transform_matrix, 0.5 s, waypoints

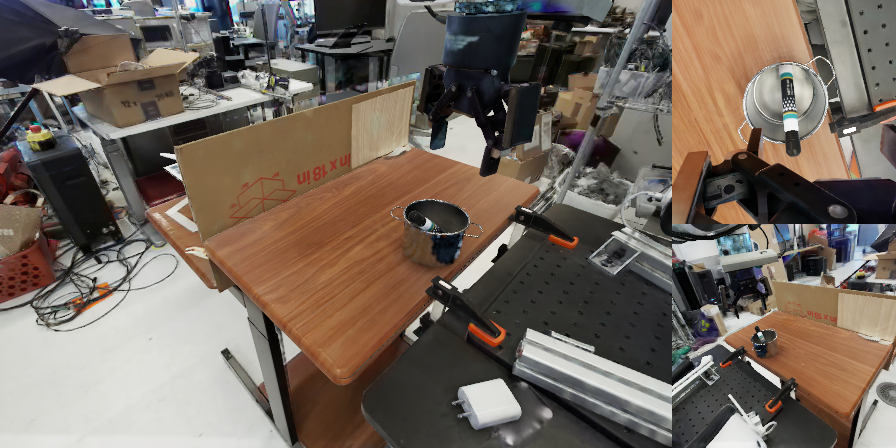R 394 75 166, -2 -4 -100, -96 27 1, 87. Camera 199 449 347, 63 -52 -58, -65 -76 -2
matrix: -0.265 -0.964 -0.018 0.394 -0.963 0.265 -0.039 0.075 0.043 0.007 -0.999 0.166; gripper: 0.087

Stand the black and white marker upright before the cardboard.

matrix: -0.112 -0.994 0.000 0.415 -0.994 0.112 0.000 0.095 0.000 0.000 -1.000 0.143
